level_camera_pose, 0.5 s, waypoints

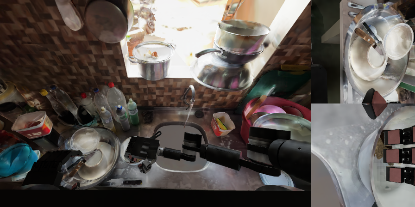R -117 816 261, -69 40 -61, -48 38 79, 46, tips -26 91 162, -31 136 164, -36 160 142, -32 180 116. L -359 643 140, 78 31 54, 61 -23 -76, 100, tips -28 -95 161, 20 -200 201, 15 -225 176, 13 -242 144. Base. Camera 862, -1 75 66, 100 1 0
R471704315431540439452538579046t500500500i500500500m500500500r500500500 L410661285578531554561477424100t500500500i500500500m500500500r500500500 B500500500

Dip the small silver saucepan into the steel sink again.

R468706315431540439452538579022t503501498i496478480m495475478r495475480 Lt501499500i501500500m501500500
